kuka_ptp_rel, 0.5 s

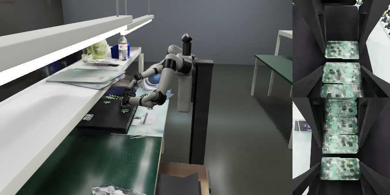R joints -25 51 -41 -105 7 15 -57, 433 -92 80, 0 64 -76, 100 0 0, 53. L joints -20 33 -43 -95 10 8 -52, 433 -47 77, -1 -85 -53, -100 1 1, 53. Camera 30 1851 855, 12 -93 -34, -99 -13 0

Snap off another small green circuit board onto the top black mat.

R: PTP_REL {A1 -2.99, A2 -2.28, A3 1.17, A4 2.13, A5 -1.63, A6 0.72, A7 -0.87}
R: GRIP(12.7)
L: GRIP(18.1)
